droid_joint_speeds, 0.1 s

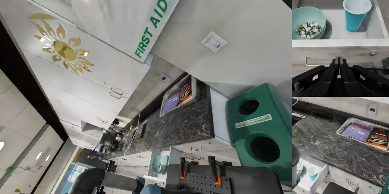R joints -94 -41 113 -165 -128 86, 53 550 156, 62 0 -79, 0 -100 0, 1. Camera 59 -550 767, 57 79 -22, 24 -42 -88

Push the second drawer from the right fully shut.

[0.05, 0.18, -0.08, -0.06, -0.12, 0.05, 1.00]
